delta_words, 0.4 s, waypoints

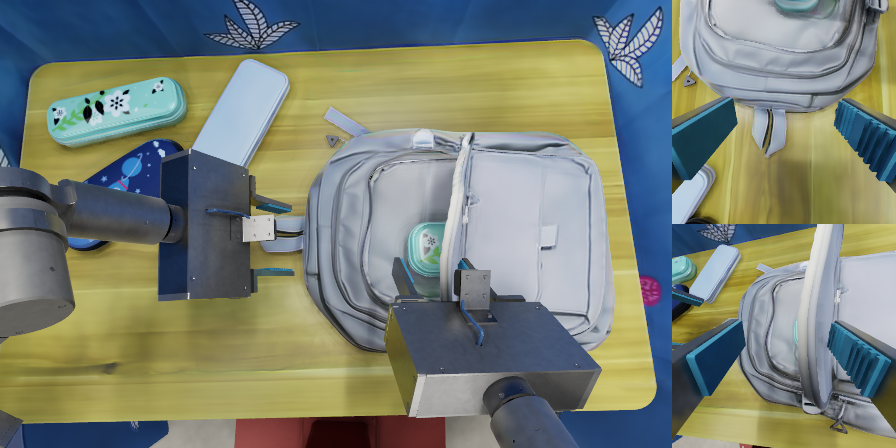R 94 457 30, -14 79 60, 98 17 0, 67. L -87 528 76, 48 87 3, 5 1 -100, 74. Camera 654, -3 98 18, 100 3 0

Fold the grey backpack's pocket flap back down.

R left 50 down 33 away 2 ccw 5 open 7 L tipaway 0
